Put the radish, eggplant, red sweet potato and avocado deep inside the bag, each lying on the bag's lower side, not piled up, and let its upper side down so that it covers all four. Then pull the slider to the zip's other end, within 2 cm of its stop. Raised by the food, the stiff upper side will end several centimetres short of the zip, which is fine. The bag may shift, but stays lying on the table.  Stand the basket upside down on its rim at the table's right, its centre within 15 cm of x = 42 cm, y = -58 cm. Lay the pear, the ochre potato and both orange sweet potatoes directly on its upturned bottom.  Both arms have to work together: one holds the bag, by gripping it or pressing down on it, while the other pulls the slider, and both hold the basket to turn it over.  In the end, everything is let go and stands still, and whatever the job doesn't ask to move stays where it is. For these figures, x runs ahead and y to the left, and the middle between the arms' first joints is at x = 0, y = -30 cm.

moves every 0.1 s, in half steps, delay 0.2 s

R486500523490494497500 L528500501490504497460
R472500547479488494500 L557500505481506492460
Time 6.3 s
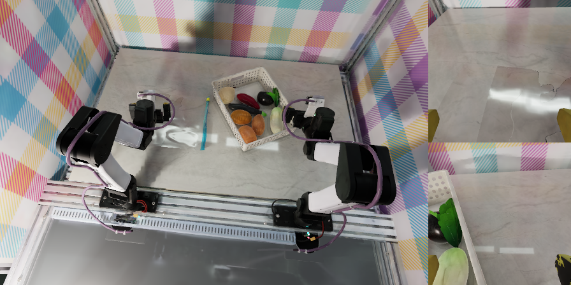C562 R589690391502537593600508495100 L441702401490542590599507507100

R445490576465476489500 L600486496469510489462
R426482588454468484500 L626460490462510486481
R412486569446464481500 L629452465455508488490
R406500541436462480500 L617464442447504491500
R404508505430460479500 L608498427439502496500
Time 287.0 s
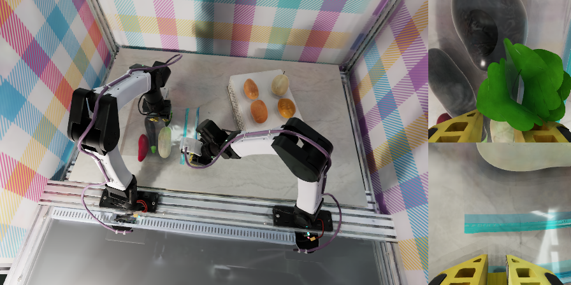C562 R482713348437577512511493599014 L454699380499600503600501497025

R511508445493492493490 L503546510
R513508449493490493490 L503546510
R513508449493490493490 L503546512
R513508449493490493490 L503546512
R513508449493490493490 L503546512
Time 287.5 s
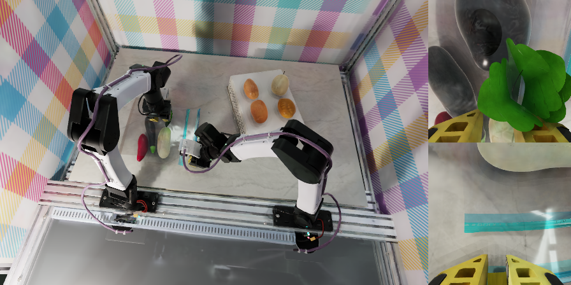C562 R481713347437576514513492599014 L454699380499600503600501497025

R515508450493488493490 L503546512
R515508450493488493490 L503546512
R515508450493488493490 L503546512
R505504473496494496527 L503546512
R498500496498500500527 L503546512
R507488493498500500521 L503546512
R521476488 L503546512
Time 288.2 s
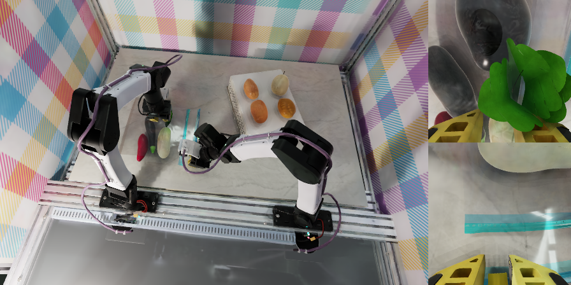C562 R481713347437576516513491599039 L454699380499600503600501497025

R541444490 L503516514
R562412492 L503488514
R568382499 L493444511
R566366514 L484400506
R556384515 L471384489
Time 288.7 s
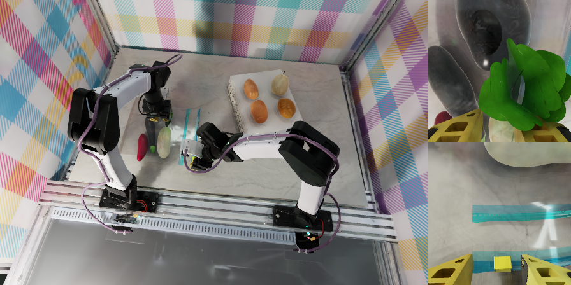C562 R486706346439578514513493599040 L454698381499600504600501497025

R541400512500494502500 L461390470
R529416505502494504500 L460410456
R522424502503494506500 L466424457
R518430500505494508500 L474442464
R513430505505496510500 L479452472
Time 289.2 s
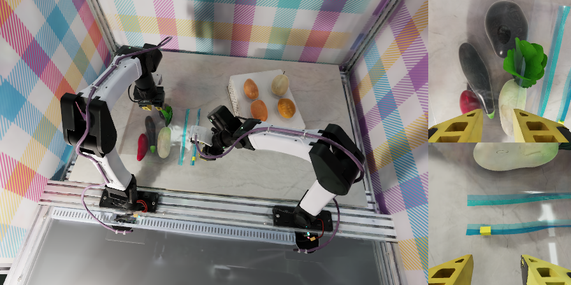C562 R493695349441580512514495599040 L449681381499600504600501498025

R507434505507496511500 L484460477
R505436506507496511500 L489464485
R503438506509496513500 L491468489
R501438508509498513500 L493470493506502499500
R501438508509498513500 L493472495506500499500
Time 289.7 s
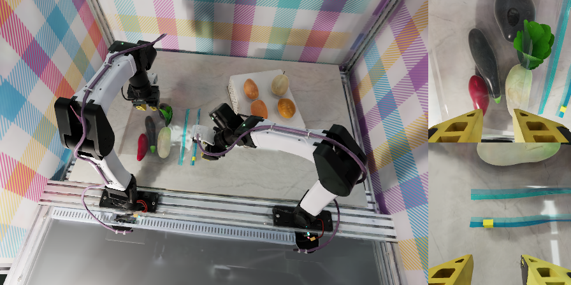C562 R495694348442581510512496599040 L447677377498600501600502497025

R501438508509498513500 L496474496508500499500
R501438508509498513500 L496474496508500499500
R501438508509498513500 L496474496508500497500
R501438508509498513500 L496474496506500497500
R499442508509498513500 L496476496506500497500
R496460504507498509500 L496476496506500499500
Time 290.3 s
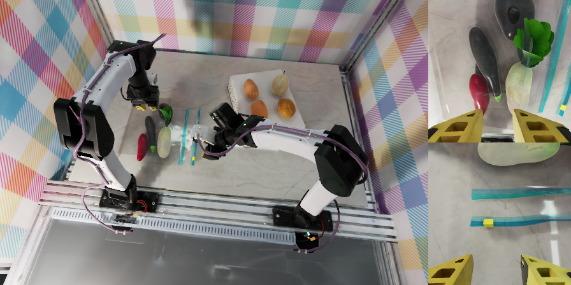C562 R495691349440580512512495599040 L447677377498600501600502497025

R498486500 L496476496506500499500
L496476498506500499500
L496476498506500499500
L496476498506500499500
L496476496506500497500
L496478496506500497500
L496480496506500497500
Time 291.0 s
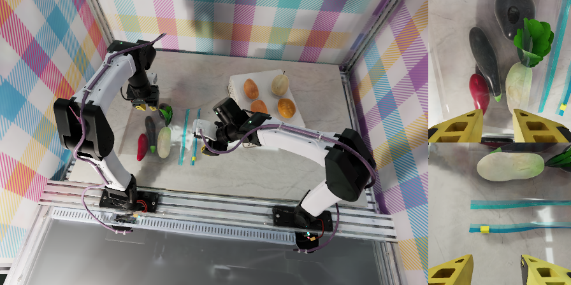C562 R495686350437576514512492599040 L447677377498600501600502497025

L496482498
L496484498
L496484498
L496484498
L496484498
L498486498
L500490498
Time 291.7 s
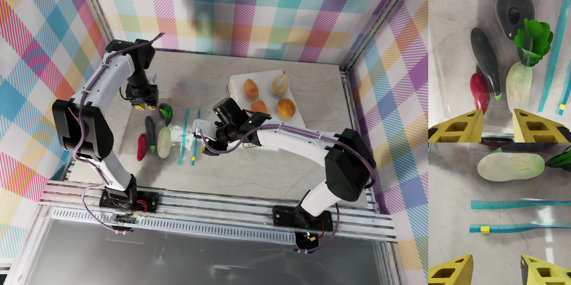C562 R495686349437576513512492599040 L446675377499600503600501498025

hold
hold
hold
hold
hold
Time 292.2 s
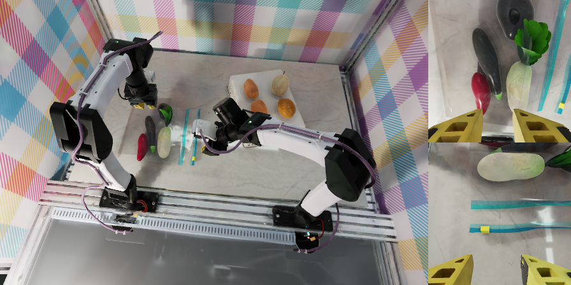C562 R495686349437576513512492599040 L446674377499600504600501497025

hold
hold
hold
hold
hold
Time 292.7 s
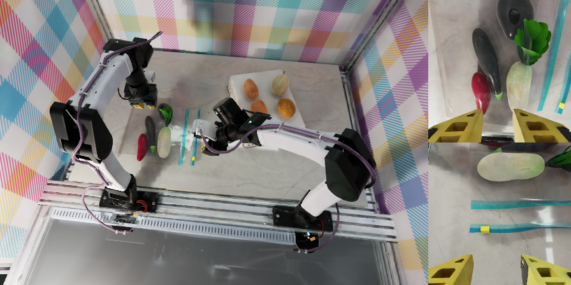C562 R495686349437576513512492599040 L446674377499600504600501497025

hold
hold
hold
hold
hold
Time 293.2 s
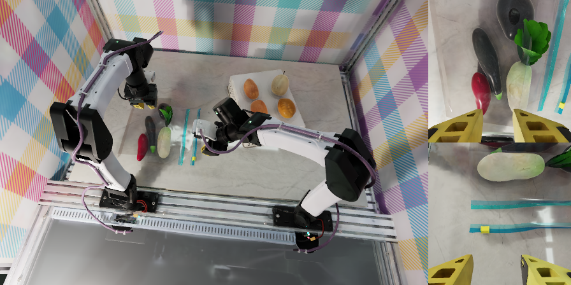C562 R495686350437576513512492599040 L446674377499600504600501497025

done
